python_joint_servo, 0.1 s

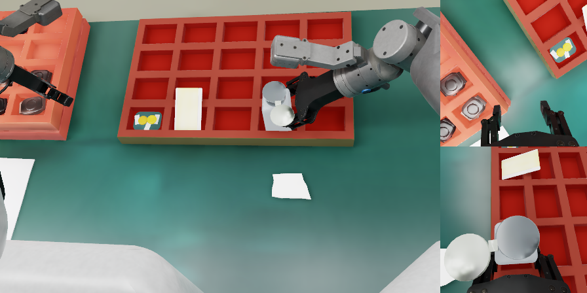R joints 61 43 -92 -59 38 -9 54, 464 -147 77, 2 71 -70, 100 1 4, 46. L joints -92 56 112 -94 -104 54 13, 458 267 142, 22 -13 -97, -49 -87 0, 59. Camera 19 -203 874, 41 19 -89, 9 -98 -16
right.servo_j([1.062, 0.744, -1.605, -1.031, 0.666, -0.165, 0.937])
right.gripper.move(0.046)
left.servo_j([-1.608, 0.975, 1.957, -1.643, -1.814, 0.940, 0.230])
left.gripper.move(0.059)

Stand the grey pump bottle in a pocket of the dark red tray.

right.servo_j([1.063, 0.702, -1.606, -0.962, 0.684, -0.164, 0.982])
right.gripper.move(0.035)
left.gripper.move(0.060)
